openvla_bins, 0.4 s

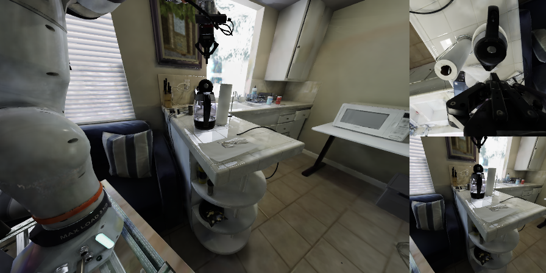R 12 -423 651, 2 79 61, -99 9 -8, 0. Camera 288, 3 -91 -42

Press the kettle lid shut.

127 163 142 113 125 136 0
